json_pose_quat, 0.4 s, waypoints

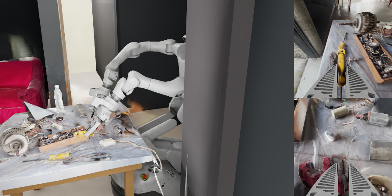R 440 -68 26, 44 5 -90, 10 -99 -1, 32. L 521 364 127, 68 4 -73, 3 -100 -3, 24. Base. Camera 603 1684 800, -29 -89 -34, -95 31 0
{"right": {"position": [0.440, -0.068, 0.026], "rotation": [0.014, -0.973, -0.049, -0.225], "gripper": 0.032}, "left": {"position": [0.521, 0.364, 0.127], "rotation": [0.019, -0.931, -0.010, -0.365], "gripper": 0.024}, "base": [0.000, 0.000, 0.000]}

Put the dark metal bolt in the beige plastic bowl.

{"right": {"position": [0.439, -0.069, 0.024]}, "left": {"position": [0.534, 0.362, 0.059], "rotation": [0.025, -0.931, -0.063, -0.357], "gripper": 0.000}}
